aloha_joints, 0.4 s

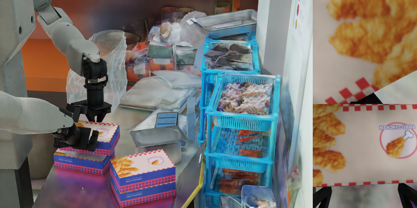R joints -10 -59 62 106 -17 -12 26, 323 -127 125, 11 67 -73, 99 -16 1, 90. L joints 13 30 -59 -102 -58 10 77, 341 10 115, -1 -13 -99, -71 70 -9, 0. Camera 685 -1462 938, -8 89 -44, 100 9 0
[0.219, 0.520, -1.025, -1.783, -1.006, 0.174, 1.349, 0.00, -0.172, -1.031, 1.086, 1.845, -0.296, -0.213, 0.446, 1.00]

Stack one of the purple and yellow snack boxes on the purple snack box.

[0.195, 0.535, -1.044, -1.781, -0.993, 0.111, 1.291, 0.00, -0.125, -0.993, 1.088, 1.864, -0.313, -0.200, 0.368, 1.00]
